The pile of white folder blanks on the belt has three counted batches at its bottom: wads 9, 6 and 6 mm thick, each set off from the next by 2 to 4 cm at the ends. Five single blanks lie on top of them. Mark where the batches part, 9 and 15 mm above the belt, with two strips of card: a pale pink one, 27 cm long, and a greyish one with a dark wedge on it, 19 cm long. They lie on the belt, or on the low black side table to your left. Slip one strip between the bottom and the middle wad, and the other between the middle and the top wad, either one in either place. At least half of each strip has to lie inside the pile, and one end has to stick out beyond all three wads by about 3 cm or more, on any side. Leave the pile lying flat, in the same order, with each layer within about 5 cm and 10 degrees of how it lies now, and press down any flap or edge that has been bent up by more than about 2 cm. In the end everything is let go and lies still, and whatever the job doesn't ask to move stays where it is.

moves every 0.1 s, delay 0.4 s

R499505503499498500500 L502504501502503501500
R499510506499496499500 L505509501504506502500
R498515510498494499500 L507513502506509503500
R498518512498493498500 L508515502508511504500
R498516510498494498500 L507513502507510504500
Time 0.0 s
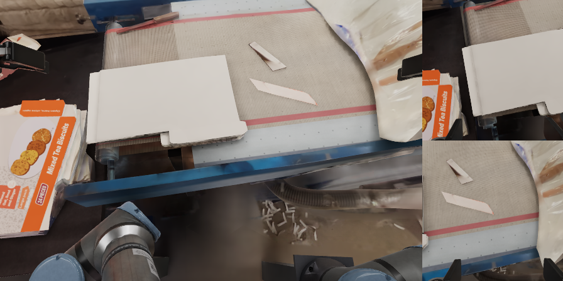C565 R594590321503588548600500494088 L412589328502588548600500495087

R498517511498494498494 L508514502507510504500
R498518511497494498494 L508514502508510504500
R498519512497493498494 L509515502508511504500
R498520513497493498490 L509516502509512504500
R498517510498494499500 L508514502507510504500
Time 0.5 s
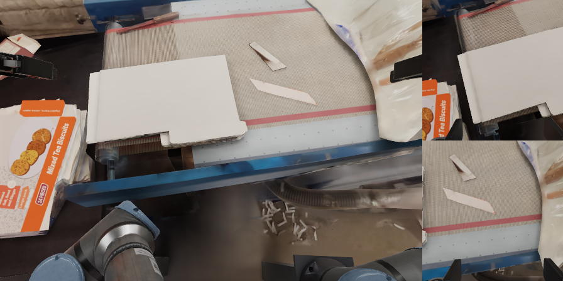C565 R593594324501588547600498500088 L414593328505584553599504486087

R498517511498494499500 L508514502507510504500
R498518511498493499500 L508514502507510504500
R498519512497493499500 L509515502508511504500
R498520512497492498500 L509516502509512504500
R498517510498494499500 L508514502507510504500
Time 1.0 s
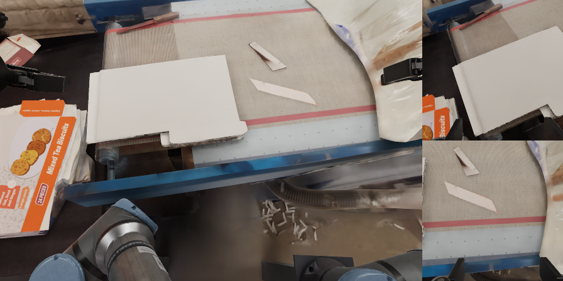C565 R592600328500590544600497507079 L417597329508580559596509475087

R498517511498494498500 L508514502507510504500
R498518511498493498500 L508514502508511504500
R498519512497493498500 L509515502508511504500
R498520513497492498500 L509516502509512504500
R498517510498494499500 L508514502507510504500
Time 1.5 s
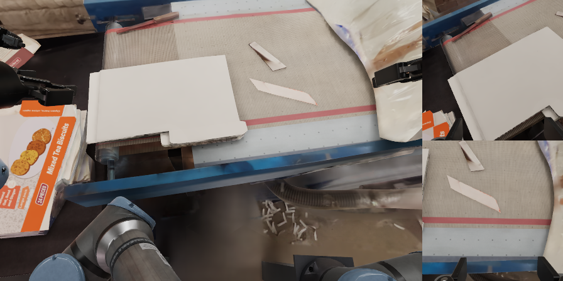C565 R592605331498591542599495514077 L420602329512576564593515465087

R498517511498494499495 L508514502507510504500
R498518511498494499495 L508515502507511504500
R498519512497493498495 L509516502508511504500
R498520512497492498490 L509517502509512504500
R498517510498493498500 L508514502507510503500
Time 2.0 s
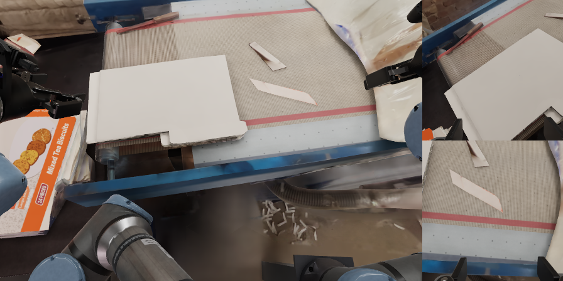C565 R591610334497592540597494521077 L422606330516571569587522457087

R498517510498493499500 L508514502507510504500
R498517511498493499500 L508514502507510504500
R498519512497493499500 L509516502508511504500
R498520513497493498500 L510517502509512504500
R498517511498494498500 L508514502507510503500
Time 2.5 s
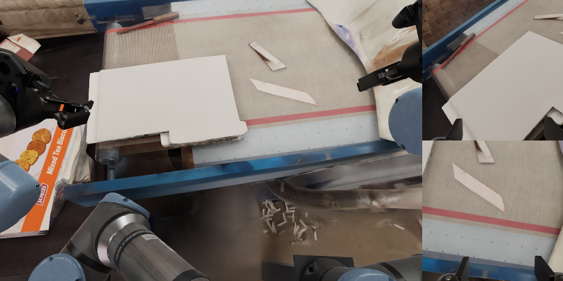C565 R591616338496593537596493529070 L425611331522566572581529449087

R498517511498494498500 L508514502508510504500
R498517511498494498500 L508514502508510504500
R498519511497493498500 L509515502508511504500
R498520512497493498500 L510516502508512504500
R498517510498494499500 L508514501507510504500
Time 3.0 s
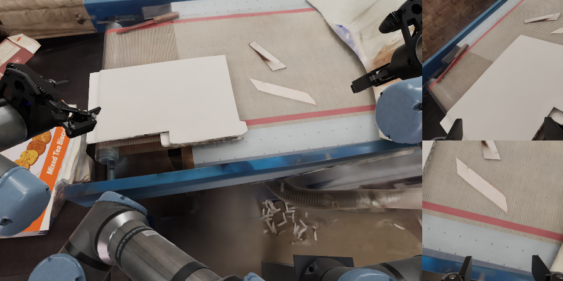C565 R590621341495594534593492535067 L427615331527561574573536443087

R498517511498493499500 L508514501507510504500
R498517512498493499500 L508515501508510504500
R498518512497493499500 L509516501508511504500
R498519513497492498500 L509517502509512504500
R498515511498494499500 L508514502507510503500
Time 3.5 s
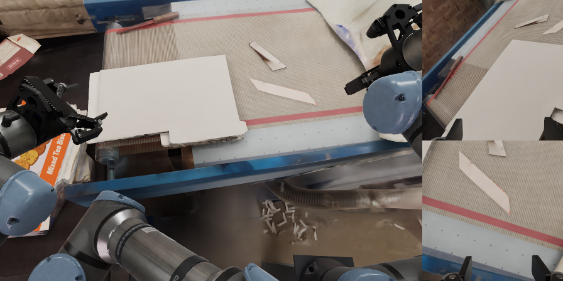C565 R590627344494595531590492542067 L430620332533557575565544438087

R498516511498494498493 L508514502507510503500
R498517512498494499493 L508514502507510503500
R498518513498493498493 L509516502508511504500
R498519513498492498490 L509517502508512504500
R498516511498494499500 L508514501507510503500
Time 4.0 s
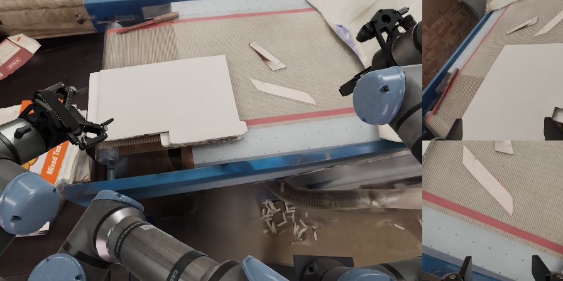C565 R589632347493596528587492548067 L432624332540552576556552435087

R498516511498493499500 L509514501507510503500
R498516512498493499500 L509515501507511504500
R498518513498493498500 L510516501508511504500
R498519513497493498500 L510517502508512504500
R499516511498494498500 L509514501507510503500
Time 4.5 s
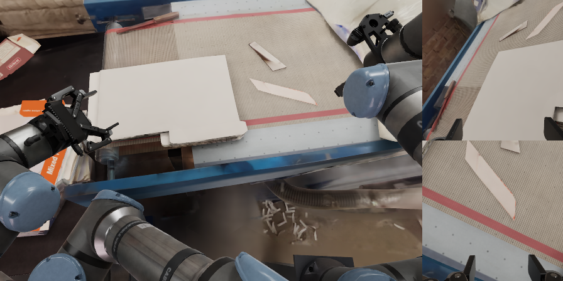C565 R589637351493596526583491555059 L435629332546548575546559434087

R498516511498494498500 L509514501507510503500
R498517512498493498500 L509515501508511504500
R498518513498493498500 L509516502508512504500
R498519514497492498500 L510517502509512504500
R498516511498494499500 L508514502507510503500
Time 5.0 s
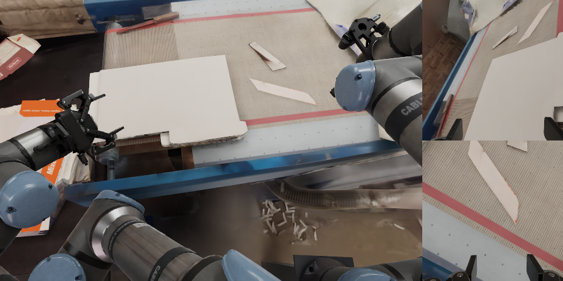C565 R588643354493597523579492560057 L438634333553544573536566434087

R498516511498494499494 L509515501507510503500
R498517511498493499494 L509515501507510504500
R498518512498493499494 L510516501508511504500
R498519513497492498490 L510517501508512504500
R498516511498494499500 L508514501507510504500
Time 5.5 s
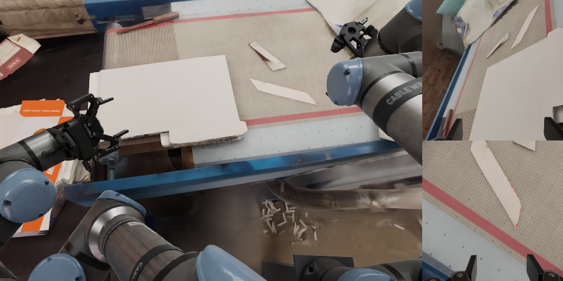C565 R588648358493598520575492566057 L440638333559540570526572436087

R498516512498494498500 L508515501507510504500
R498517512498494498500 L509515501508511504500
R498518513498493498500 L509516502508512504500
R498519514497492498500 L510517502509512504500
R498516512498493499500 L508514501507510503500
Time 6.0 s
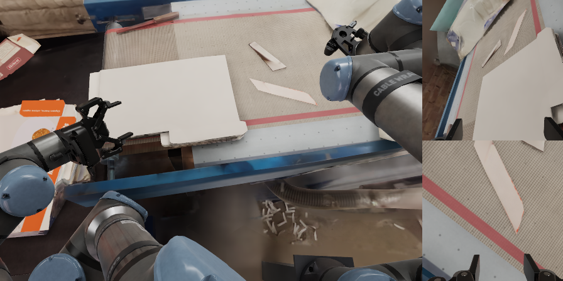C565 R587653361493598517570492571049 L443643333565538566516578439087

R498516512498493499500 L508514502507510503500
R498517512498493499500 L508514501507510504500
R498518512498493498500 L509515502508511504500
R498520513497493498500 L509517502509512505500
R498516511498494498500 L508514501507510504500
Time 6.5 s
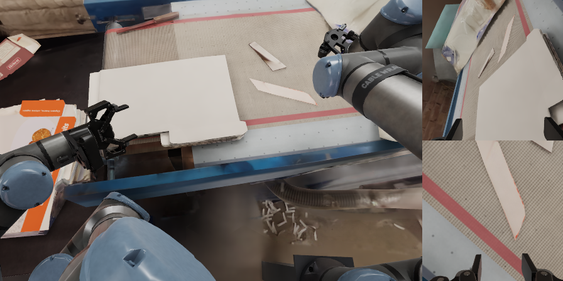C565 R587658364494599514564493576047 L445648334571535561506583444087

R498517511498494498500 L508515501507511504500
R498517512498493498500 L508515501507511504500
R498518513498493498500 L509516501508512504500
R497519513497492498500 L509517502509512504500
R498516511498494499500 L508514501507510504500
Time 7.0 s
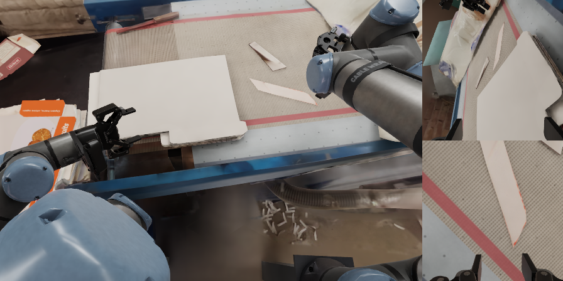C565 R586664368495599511559494581047 L448652334576534555497587451087

R498517511498494499500 L508514502507510504500
R498518511498493499500 L508515501507511504500
R498519513498493498500 L508516502508511504500
R498519513497492498500 L509517501509512504500
R498516512498494498500 L507514501507510504500
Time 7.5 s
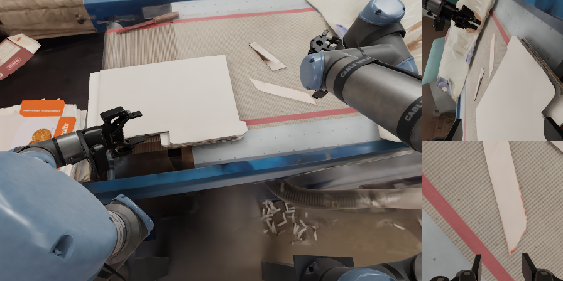C565 R586669371496600508553495585047 L451657334581533549488590459087

R498516511498494498500 L507514501507510504500
R498515510498494499500 L507513501507510504500
R498515510498494499500 L507513501507509503500
R498515510498494499500 L507513501506509503500
R498514509498495499500 L506512501506508503500
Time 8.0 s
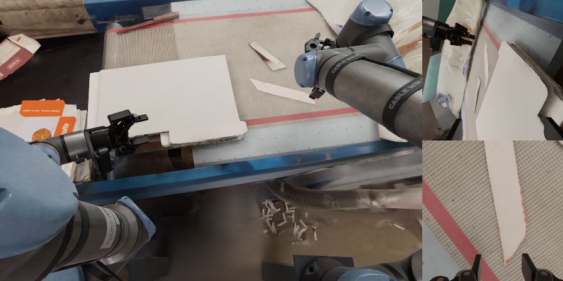C565 R585674374497600506547496588047 L453661334585532542481593468087

R498513509498495499500 L506511502505508503500
R499511507498496499500 L505509501505507502500
R499510507499496499500 L504508501504506502500
R499509506499496499500 L504507501504506502500
R499509506499497499500 L504507501504505502500
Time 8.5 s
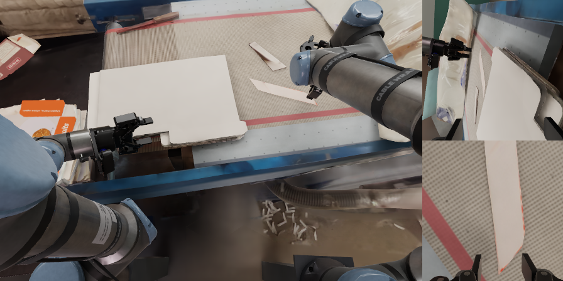C565 R585679377498600503542498591047 L455665335587533536475594476087

R499508505499497499500 L503507501503505502500
R499507505499497499500 L503506501503504502500
R499506505 L503506501503504502500
R499506504 L502505501503504501500
R499506504499498499500 L502505501502503501500
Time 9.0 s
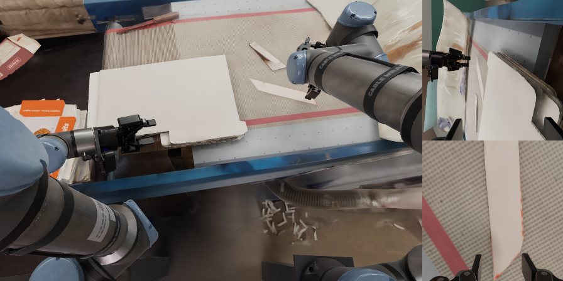C565 R585681379499600502538499592047 L457668335589533532472594481087

R499505503 L502504501502503501500
R499505503 L502504501502503501500
R499504503499498500500 L502503501502503501500
R499504503 L502503501502502501500
R499504503 L501503500502502501500
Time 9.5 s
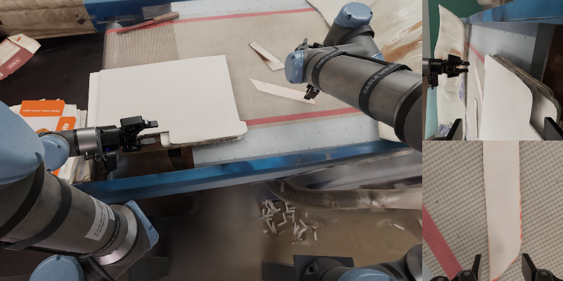C565 R585683380499600501536499593047 L457669335589533530470594485087

R499504503500498500500 L501503500
R499504503 L501503500502502501500
R499504503 L502503501502503501500
R499504503500498499500 L502503501502503501500
R499504503 L502503501501503501500
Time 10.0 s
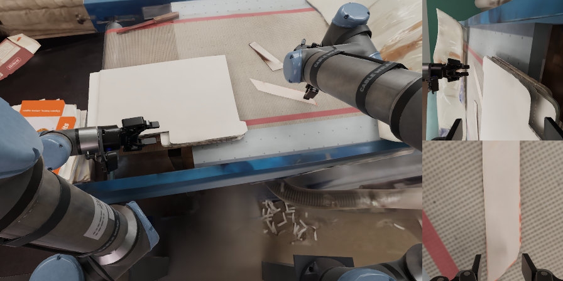C565 R584684381499600500535500594047 L458670335590534528469594487087

R499504503 L501503501
R500503502 L501502500
R500502502
hold
hold
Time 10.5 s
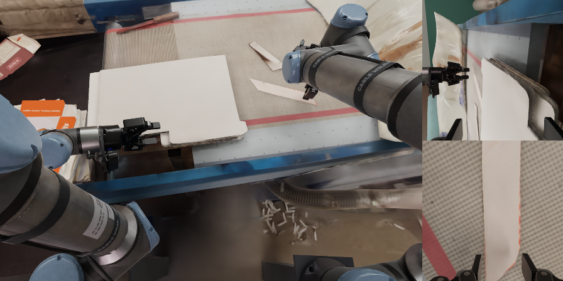C565 R584685381500600500533500594047 L458671335590534527468594489087

hold
R499501501499500500509 L500501501
R499501501499500500509 L500502501
R499502500499499500509 L500503500
R499502500500499500509 L500504500
R499502500 L500504500
R499502500 L500504499
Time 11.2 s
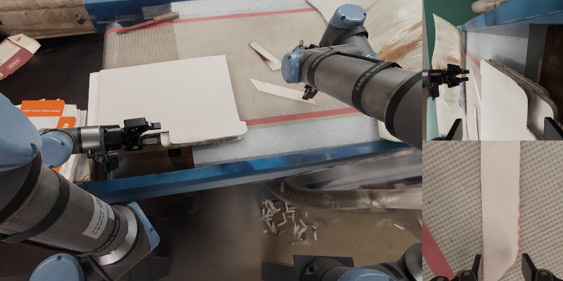C565 R584686382500600500533500594047 L459672335590534526467594490087

R500502500 L500504499
R500503499 L501504499
R500502499 L500504499
R500502499 L500504499
R500502500 L500504499
